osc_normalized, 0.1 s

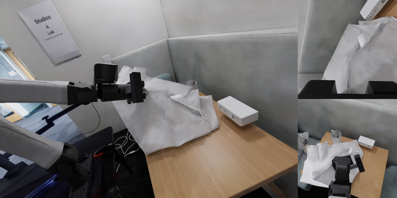R 368 119 257, 82 25 -51, -37 -44 -82, 13. Camera 307 -357 477, 12 87 -47, 87 -32 -37

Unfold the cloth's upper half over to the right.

[-0.003, -0.051, 0.016, 0.038, -0.005, -0.010, 1.00]
